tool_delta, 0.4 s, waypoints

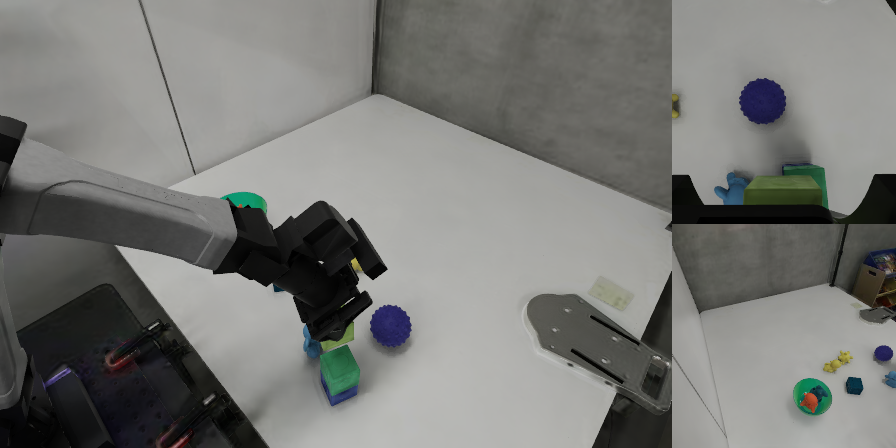R -7 533 328, 52 84 19, 36 -1 -93, 44. Camera 721, 0 69 73, 100 0 0

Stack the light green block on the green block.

R506530509504501495456
